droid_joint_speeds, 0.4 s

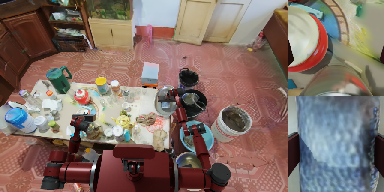R joints 159 -91 -113 -34 19 82 10, 702 -219 32, 31 2 -95, 7 -100 0, 66. L joints -99 -86 112 -139 6 114 -19, 471 420 135, 56 0 -83, -1 -100 -1, 92. Camera -117 -32 1351, 55 1 -83, 4 -100 2

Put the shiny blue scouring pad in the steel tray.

[-0.01, 0.00, 0.00, -0.01, -0.01, -0.01, 0.01, 0.40, 0.00, 0.00, 0.00, 0.00, 0.00, 0.00, 0.00, 0.00]
